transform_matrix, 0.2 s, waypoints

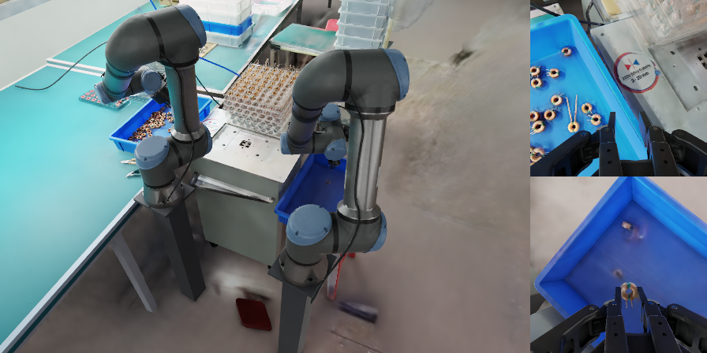R 500 -173 -12, 27 -6 -96, -69 -71 -14, 20. L 351 491 91, 43 -29 -85, -33 -93 15, 30. Camera -547 -486 962, 61 37 -70, 52 -85 0
right matrix: 0.678 -0.685 0.265 0.500 -0.697 -0.714 -0.062 -0.173 0.232 -0.143 -0.962 -0.012; gripper: 0.020
left matrix: 0.839 -0.328 0.434 0.351 -0.213 -0.932 -0.294 0.491 0.501 0.155 -0.852 0.091; gripper: 0.030

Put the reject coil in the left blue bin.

right matrix: 0.796 -0.467 0.385 0.477 -0.503 -0.864 -0.007 -0.128 0.336 -0.188 -0.923 0.019; gripper: 0.000
left matrix: 0.838 -0.387 0.385 0.350 -0.202 -0.875 -0.439 0.437 0.507 0.290 -0.812 0.112
